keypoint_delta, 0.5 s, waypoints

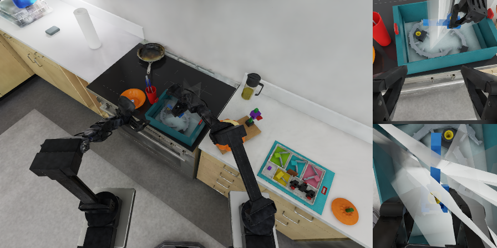R -38 949 648, -32 90 28, 66 1 75, 38. L -207 831 536, 54 60 59, 74 0 -67, 78. Camera 1082, 1 86 51, 100 -1 0

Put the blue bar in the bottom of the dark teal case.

R497554500529502526479501469 L500500500504500497497500503
